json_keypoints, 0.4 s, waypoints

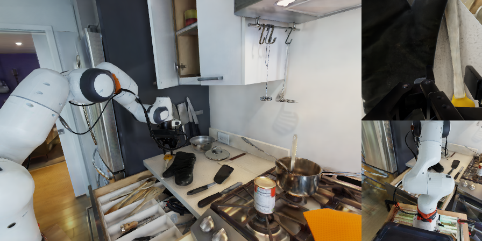R 712 129 123, 5 7 -100, -39 92 4, 40. Camera -3 -570 566, 75 61 -24, 61 -79 -9
{"arm": {"points": [706.3, 121.3, 242.2, 724.0, 101.7, 121.3, 700.2, 157.3, 123.9]}}

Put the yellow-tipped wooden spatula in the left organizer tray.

{"arm": {"points": [761.5, 199.4, 231.8, 789.9, 183.7, 112.4, 755.0, 232.4, 112.8]}}
